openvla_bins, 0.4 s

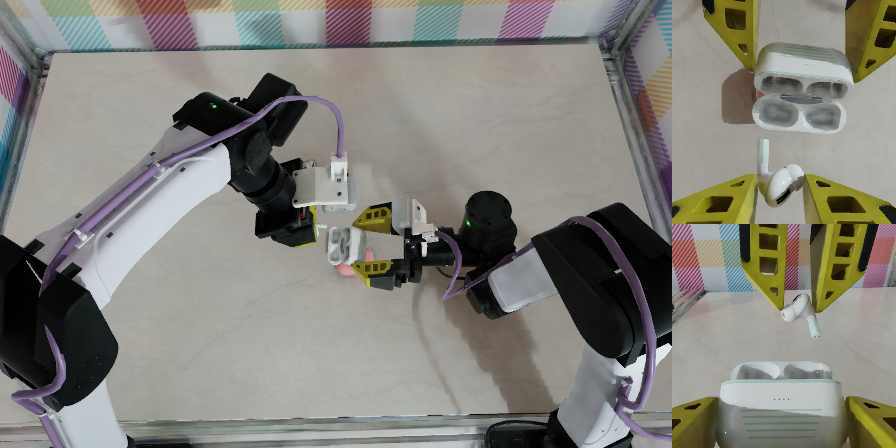R 34 32 764, -100 -1 9, 5 -90 43, 60. L -38 3 739, 42 45 79, 3 86 -51, 22. Camera 812, -1 -42 -91

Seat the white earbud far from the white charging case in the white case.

128 128 128 128 128 128 52 136 132 133 128 130 132 41
